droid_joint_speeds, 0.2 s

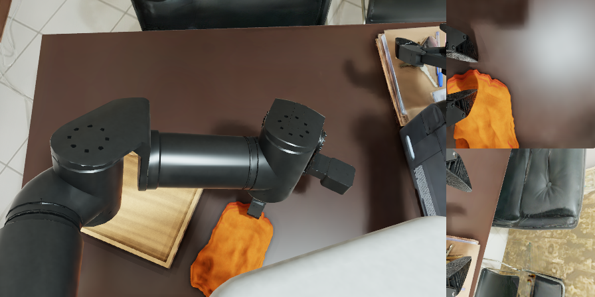R joints -22 -8 -12 -111 34 66 61, 595 -327 196, 77 24 -59, 30 -96 0, 92. L joints -70 7 -103 -90 0 61 -82, 304 -15 15, -31 15 -94, -84 42 34, 41. Camera 146 64 831, 33 -1 -94, -4 -100 0

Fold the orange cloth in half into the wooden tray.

[0.00, 0.00, 0.00, 0.00, 0.00, 0.00, 0.00, 0.00, 0.02, -0.02, -0.01, 0.05, -0.01, -0.02, 0.01, 1.00]
